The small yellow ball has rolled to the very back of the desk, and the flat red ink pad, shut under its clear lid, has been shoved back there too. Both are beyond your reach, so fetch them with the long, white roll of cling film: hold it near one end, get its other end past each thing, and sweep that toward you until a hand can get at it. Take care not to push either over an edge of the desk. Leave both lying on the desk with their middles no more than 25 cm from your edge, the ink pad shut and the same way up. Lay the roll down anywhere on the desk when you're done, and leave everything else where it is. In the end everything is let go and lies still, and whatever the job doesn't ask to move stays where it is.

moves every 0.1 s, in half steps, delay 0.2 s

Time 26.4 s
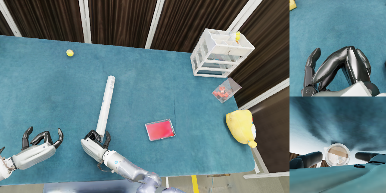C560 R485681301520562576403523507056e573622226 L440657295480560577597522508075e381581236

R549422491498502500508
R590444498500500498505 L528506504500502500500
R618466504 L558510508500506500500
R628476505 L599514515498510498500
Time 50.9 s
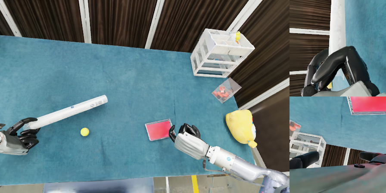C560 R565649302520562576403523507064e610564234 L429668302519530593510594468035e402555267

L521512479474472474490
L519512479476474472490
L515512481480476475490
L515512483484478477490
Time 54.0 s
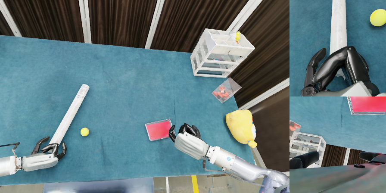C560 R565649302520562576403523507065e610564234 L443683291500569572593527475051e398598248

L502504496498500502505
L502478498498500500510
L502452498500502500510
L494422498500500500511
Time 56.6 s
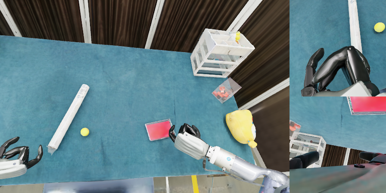C560 R565649302520562576403523507065e610564234 L431654282500570572593527474064e385567251

hold
hold
hold
hold
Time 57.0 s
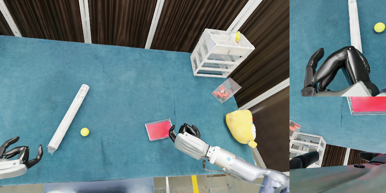C560 R565649302520562576403523507065e610564234 L431654282500570572593527474064e385567251

hold
hold
hold
hold
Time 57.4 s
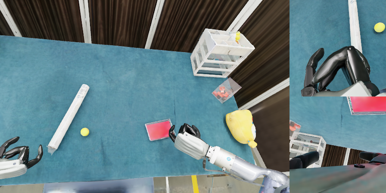C560 R565649302520562576403523507065e610564234 L431654282500570572593527474064e385567251

done
